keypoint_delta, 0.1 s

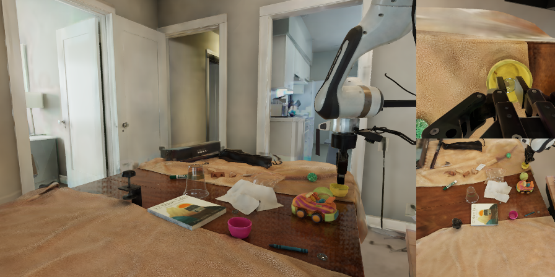R 464 250 811, 0 100 0, -45 0 -89, 19. Camera 315, 0 12 99, 100 1 0

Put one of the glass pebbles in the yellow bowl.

R496512500492500483509500517
